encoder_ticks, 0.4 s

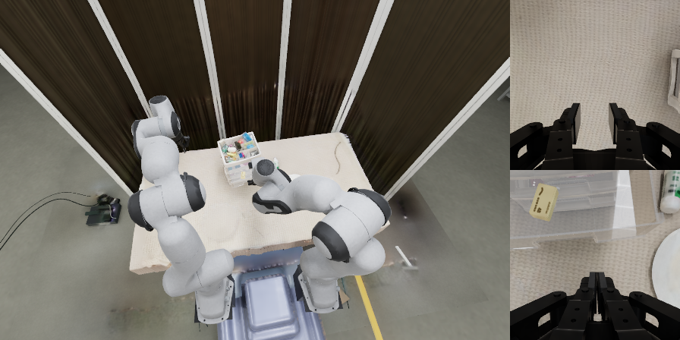R joints 5 -10 25 -151 -11 161 -14, 436 -8 194, 35 5 -93, 16 -99 0, 1. L joints 16 12 -4 -100 1 112 -46, 608 384 299, 0 0 -100, 23 -97 -1, 27. Camera -195 40 1248, 56 -3 -83, -8 -100 -2
2110,1930,2336,327,1925,3882,1894,1,2234,2189,2002,909,2060,3325,1520,27

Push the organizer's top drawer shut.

2037,2042,2319,361,1818,3992,1852,0,2234,2189,2002,909,2060,3325,1520,27
